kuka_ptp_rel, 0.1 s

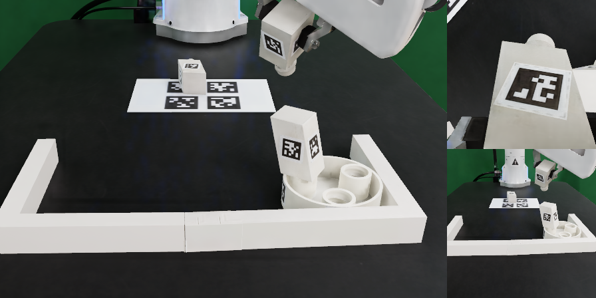R joints 35 36 -34 -97 11 103 84, 575 39 183, -42 -17 -89, 58 70 -41, 33. Camera 1060 -76 312, -88 10 -47, 11 99 2

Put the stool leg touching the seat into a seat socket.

PTP_REL {A1 3.37, A2 1.59, A3 -1.77, A4 0.30, A5 -1.89, A6 4.78, A7 7.40}
GRIP(0.0)
